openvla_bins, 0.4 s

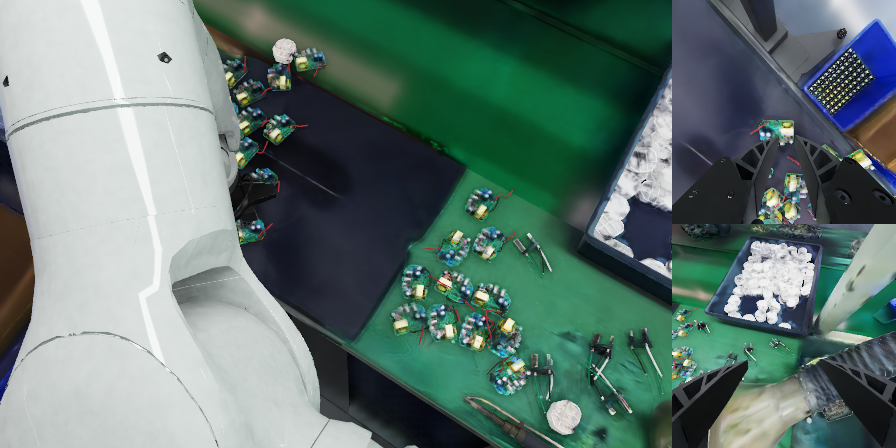R 555 204 540, 18 -17 97, 94 31 -12, 89. L -160 2 807, 0 37 93, -97 22 -9, 30. Camera 805, 0 -37 -93

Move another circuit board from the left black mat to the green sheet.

128 128 128 128 128 128 253 128 133 139 128 128 128 86
